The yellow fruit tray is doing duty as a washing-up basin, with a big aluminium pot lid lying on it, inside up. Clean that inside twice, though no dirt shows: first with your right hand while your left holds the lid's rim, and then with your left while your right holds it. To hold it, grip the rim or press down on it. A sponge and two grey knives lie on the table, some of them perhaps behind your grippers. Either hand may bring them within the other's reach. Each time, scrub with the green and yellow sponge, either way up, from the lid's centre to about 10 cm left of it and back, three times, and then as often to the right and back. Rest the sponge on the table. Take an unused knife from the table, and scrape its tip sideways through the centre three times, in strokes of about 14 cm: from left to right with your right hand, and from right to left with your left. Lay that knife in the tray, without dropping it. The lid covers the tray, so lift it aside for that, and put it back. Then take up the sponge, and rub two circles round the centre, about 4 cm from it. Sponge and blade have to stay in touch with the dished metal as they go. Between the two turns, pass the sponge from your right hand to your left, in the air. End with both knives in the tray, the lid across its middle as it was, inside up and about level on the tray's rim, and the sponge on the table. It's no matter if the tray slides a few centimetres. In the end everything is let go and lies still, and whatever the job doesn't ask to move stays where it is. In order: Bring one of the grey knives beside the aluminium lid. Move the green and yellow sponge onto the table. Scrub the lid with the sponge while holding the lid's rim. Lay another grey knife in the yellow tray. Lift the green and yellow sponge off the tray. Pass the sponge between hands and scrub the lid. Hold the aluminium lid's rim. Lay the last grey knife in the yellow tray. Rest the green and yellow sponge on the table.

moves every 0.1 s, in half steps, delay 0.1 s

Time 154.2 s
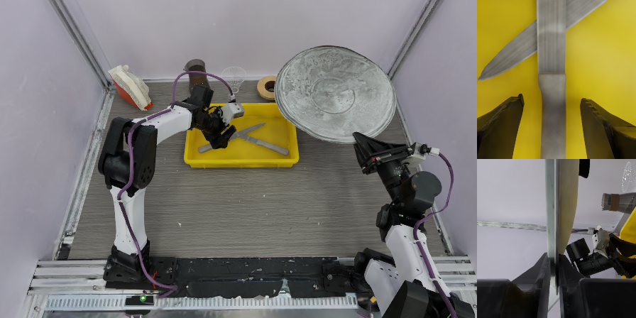C560 R566649355475489596496599510008 L477709391555579528545500411048

R501506502 L509500495500502494500
R501506502 L506498498
R501504502 L502496499
R500504500 L501494502
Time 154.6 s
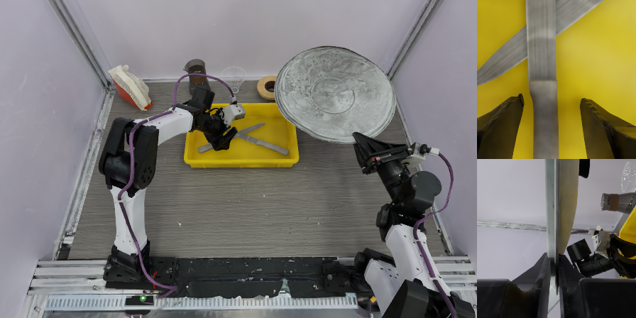C560 R566649355475490596496599510008 L479709390557577527545499411048

L499496502
L498496501
L498496501
L498496501
L498496501
L498496501
L498496501
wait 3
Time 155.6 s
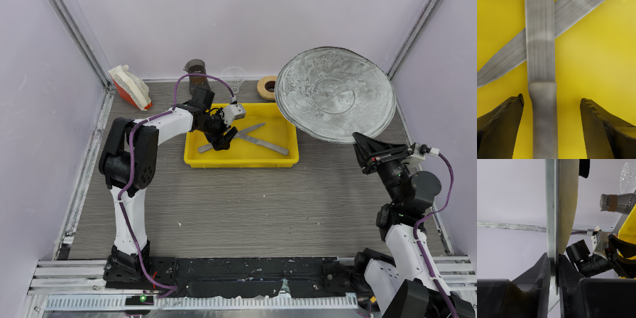C560 R566650355476490596496600509008 L479709390558577527544499410048

hold
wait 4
L495478491497500503500
L489460482491500505500
L486422479491500505500
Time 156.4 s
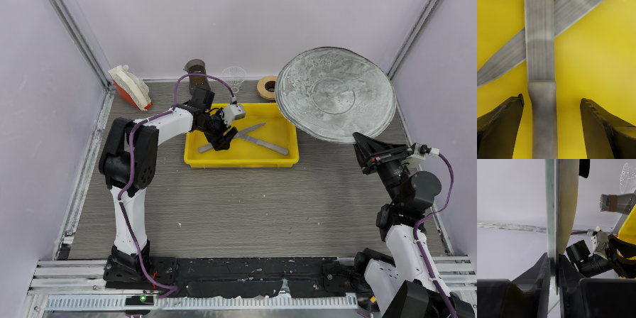C560 R566650355476490596496599509008 L478709389557578526544497410048

L484382486493500504500
L490348503502500499500
L491336513506500498500
R485502506500504500494 L466352503506484498537
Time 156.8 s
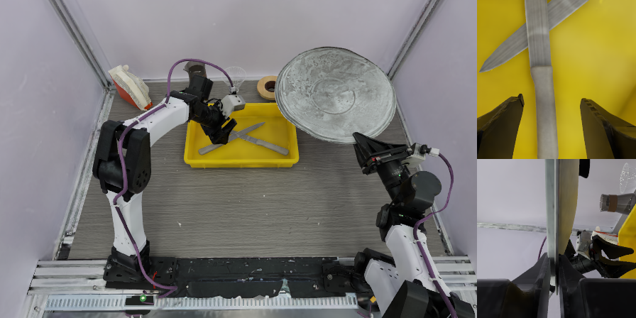C560 R566650355476490596496599509008 L478691390557578526545498410048

R472504512500508500494 L439372490502470499537
R433506514500506500494 L394416471504446499526
R407510516 L365442469508426498500
R389510512502500499494 L344478454508416498500
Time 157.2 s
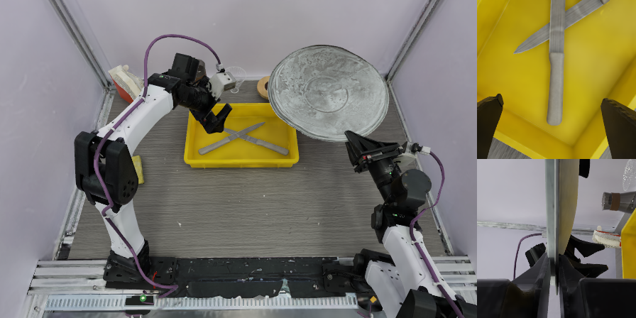C560 R556649356474489596496599510008 L467675386553576539560499420084

R389506512504500501494 L344490461510414499500
R392508516504502501494 L345496467512414499500
R393498518507502502494 L348496468512414499500
R388480517514500504494 L347496466512414499500
